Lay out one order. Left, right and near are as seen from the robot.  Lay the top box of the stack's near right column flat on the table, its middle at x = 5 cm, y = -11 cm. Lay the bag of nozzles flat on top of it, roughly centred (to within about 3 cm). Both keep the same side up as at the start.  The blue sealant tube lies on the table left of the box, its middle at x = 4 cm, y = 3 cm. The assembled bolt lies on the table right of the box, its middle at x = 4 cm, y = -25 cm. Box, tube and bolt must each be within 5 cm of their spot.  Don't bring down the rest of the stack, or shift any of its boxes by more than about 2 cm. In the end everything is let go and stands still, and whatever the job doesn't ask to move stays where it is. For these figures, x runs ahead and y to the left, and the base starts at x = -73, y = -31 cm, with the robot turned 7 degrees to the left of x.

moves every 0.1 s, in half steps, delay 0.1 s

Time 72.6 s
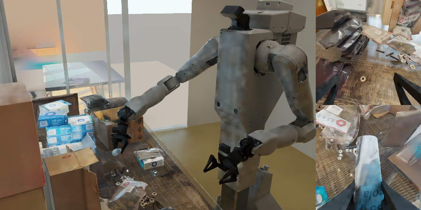C520 R449695587493569428401504513034e525638705 L554674500420536451447497585089e684663591 E476552

R586470438489440504500
R580474438491440505500
R578480437493440505500
R576490441497440506500
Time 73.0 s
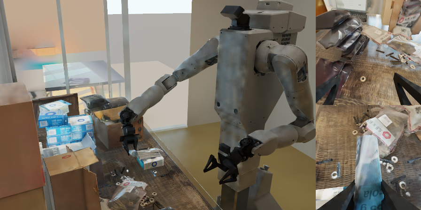C520 R468692577524565428405502469034e520636701 L554674500420536451447497585089e684663591 E476552

R575500445499440506500
R568506452501440506500
R561510457503440507500
R559512457505440507500
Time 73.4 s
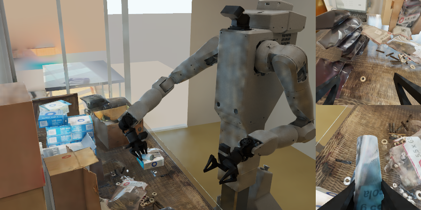C520 R485696569553568450431500428034e514637687 L554674500420536451447497585089e684663591 E476552

R559514457505440507500e484510408
R558522462507440507500e486508407
R558534466509442507500
R544548476509454507500
